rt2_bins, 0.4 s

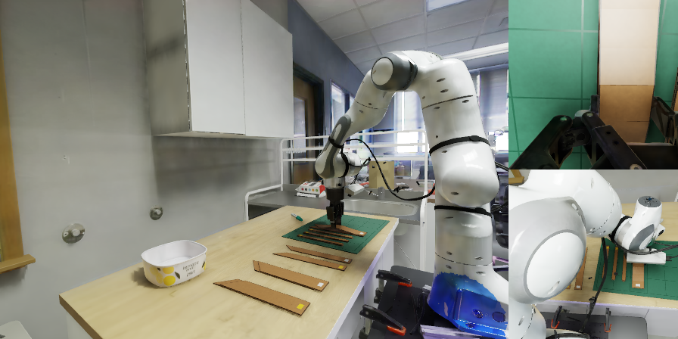R 408 -268 28, -3 1 -100, 5 100 1, 51. Camera 49 797 362, 60 -80 -7, -80 -60 -4

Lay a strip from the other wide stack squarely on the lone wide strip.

0 128 128 128 128 128 129 220
